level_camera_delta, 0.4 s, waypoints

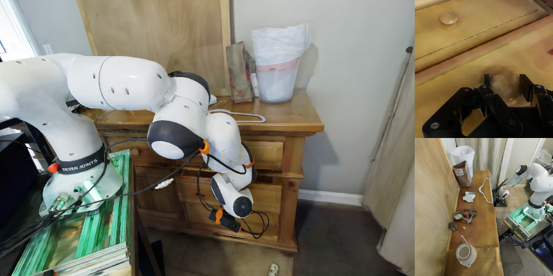R -1 746 750, -19 63 76, -84 -50 21, 45. Camera 347, -5 46 88, 99 11 0

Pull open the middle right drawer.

R466498358498499501460
